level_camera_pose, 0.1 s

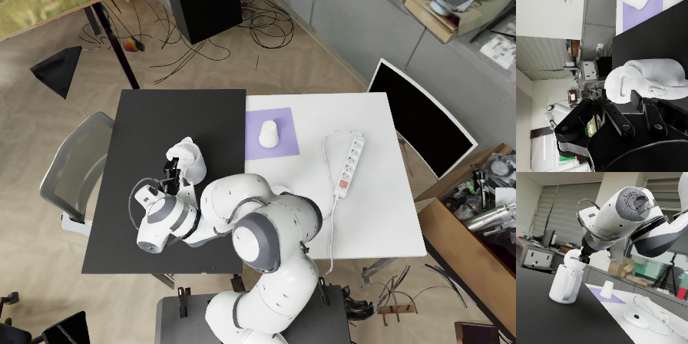R -290 1093 583, 6 32 94, -2 95 -32, 50. Camera 1359, 0 89 45, 100 0 0
R427773396506532594498595468050

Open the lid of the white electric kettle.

done
